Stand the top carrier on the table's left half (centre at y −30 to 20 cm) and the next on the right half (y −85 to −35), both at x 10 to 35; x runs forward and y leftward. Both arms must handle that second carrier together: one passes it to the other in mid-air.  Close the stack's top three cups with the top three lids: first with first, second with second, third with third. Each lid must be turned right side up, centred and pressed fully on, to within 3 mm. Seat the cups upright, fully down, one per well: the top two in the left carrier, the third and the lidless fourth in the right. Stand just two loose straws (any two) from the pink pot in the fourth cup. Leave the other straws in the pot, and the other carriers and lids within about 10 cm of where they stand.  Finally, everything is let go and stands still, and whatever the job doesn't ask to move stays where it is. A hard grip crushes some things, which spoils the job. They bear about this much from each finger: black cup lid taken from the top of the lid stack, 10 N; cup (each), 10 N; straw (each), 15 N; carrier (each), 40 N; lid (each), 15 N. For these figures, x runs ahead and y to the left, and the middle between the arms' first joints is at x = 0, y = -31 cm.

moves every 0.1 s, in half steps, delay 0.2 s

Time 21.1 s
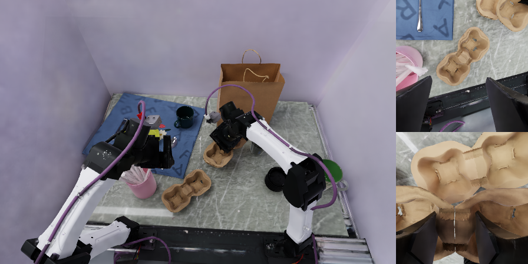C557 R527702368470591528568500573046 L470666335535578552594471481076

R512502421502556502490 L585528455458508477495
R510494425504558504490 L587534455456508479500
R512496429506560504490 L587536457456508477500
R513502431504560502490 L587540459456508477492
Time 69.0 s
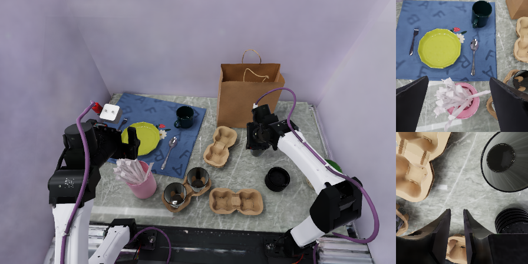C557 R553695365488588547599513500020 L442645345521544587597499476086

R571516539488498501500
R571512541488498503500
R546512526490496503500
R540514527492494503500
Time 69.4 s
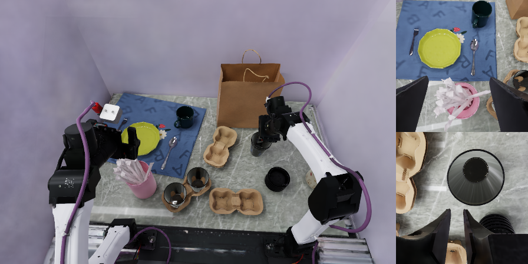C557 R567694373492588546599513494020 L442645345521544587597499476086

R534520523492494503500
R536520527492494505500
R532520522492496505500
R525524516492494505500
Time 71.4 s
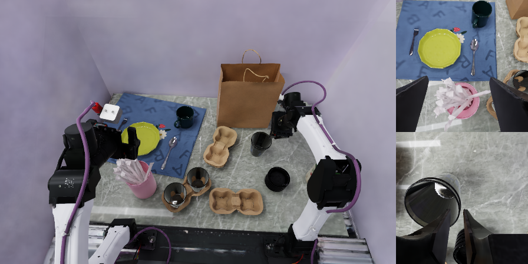C557 R581702380492590542599513492020 L442645345521544587597499476086

R498492504
R500490502
R500494500
R500496500
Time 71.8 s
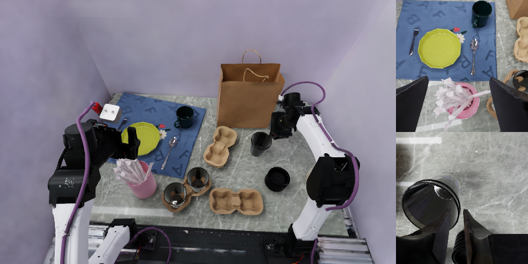C557 R581703381490591541599514493020 L442645345521544587597499476086

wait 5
R500502494
R499506490502502500500
R499510490
R499514490
R499512488
R499510490
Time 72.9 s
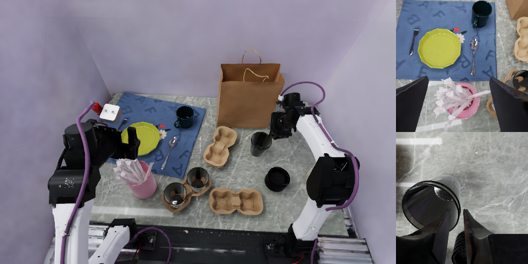C557 R581704381490590542599514493020 L442645345521544587597499476086

R499510490
R499510488
R499506488
R499502488
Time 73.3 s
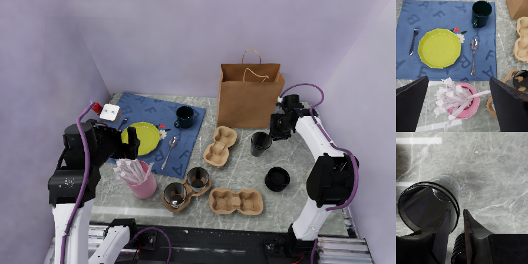C557 R581706381490590541599514493020 L442645345521544587597499476086

R499498490
R499496490
R499496490
R499496488
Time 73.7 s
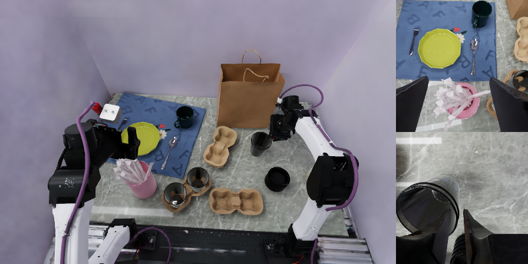C557 R581707381490590541599514493020 L442645345521544587597499476086

R499496490
R500498494
R500502498498502500486
R500506500498502500486
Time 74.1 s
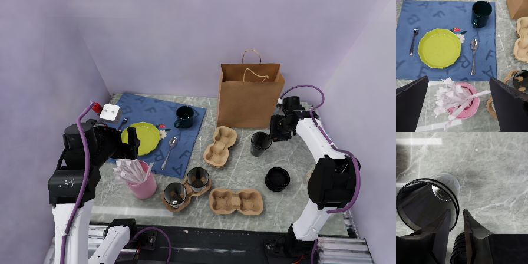C557 R581706380490590542599514494020 L442645345521544587597499476086

R500506500498502500491
R500506500
R500506498
R500506500
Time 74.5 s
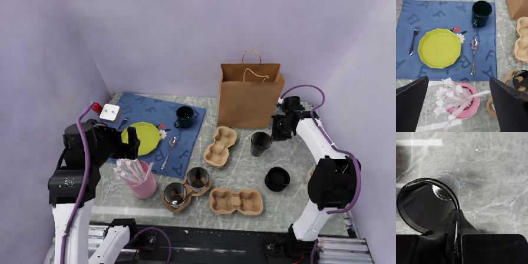C557 R581705380490590543599515493004 L442645345521544587597499476086

R500498494496500500500
R501488492494500498500
R501480488492500499500
R501472486492500499500
R501458488492500501500
R501450490494500500500
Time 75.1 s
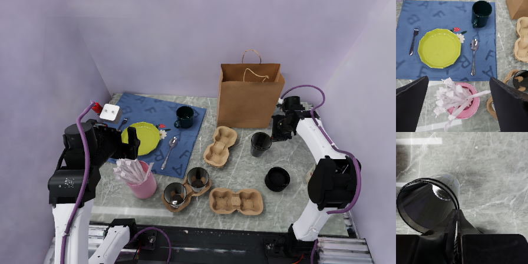C557 R581704379490591541599514492004 L442645345521544587597499476086

R501442486492500501500
R498440480490498499500
R499430482490500499500
R499422486490500501500
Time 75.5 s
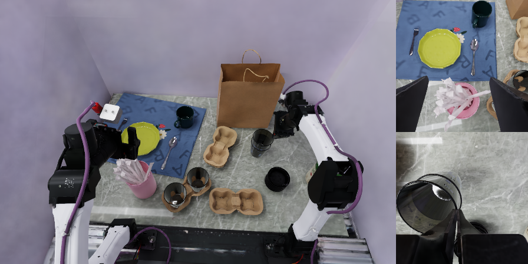C557 R581697379490590541599514492004 L442645345521544587597499476086

R495420492496500500500
R488426495500500500500
R471458466494498500500
R454482445492494501500
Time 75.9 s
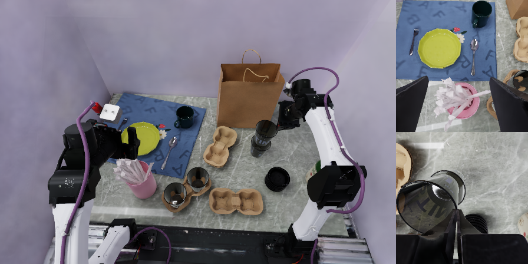C557 R581682380490589545599515493004 L442645345521544587597499476086

R440498426490492499500
R437496413494490498500
R441488414498492500500
R446490420500492500500
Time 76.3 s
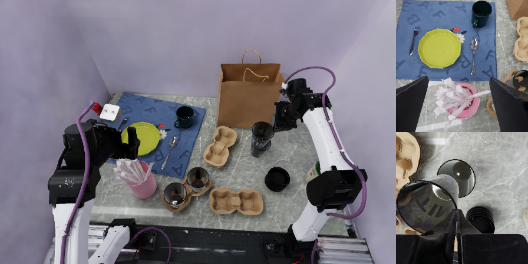C557 R574680374489590543599515495004 L442645345521544587597499476086

R446496428502494500500
R445504434500494500500
R445506436502492500500
R445506438504492500500
